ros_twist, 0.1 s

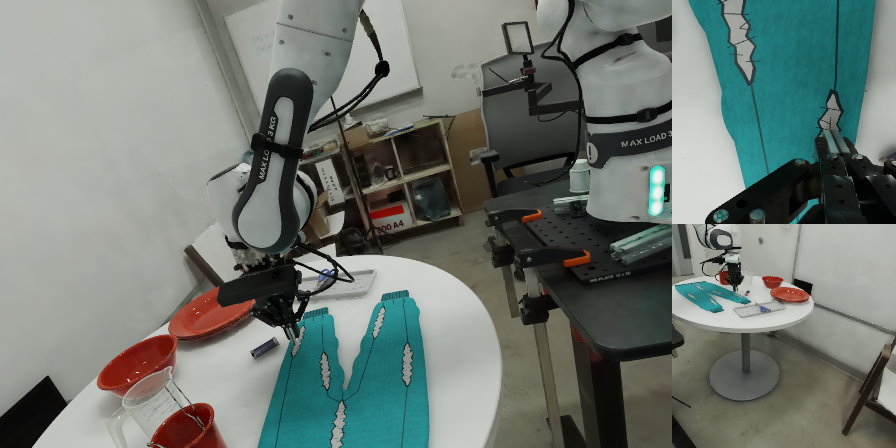R 639 46 37, -1 -1 -100, 100 3 -1, 1. Camera 346 679 439, 21 -93 -30, -95 -11 -30

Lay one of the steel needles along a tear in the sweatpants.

twist: {linear: {x: 0.003, y: 0.000, z: -0.030}, angular: {x: -0.02, y: -0.02, z: 0.00}}
gripper: {position: 0.000}
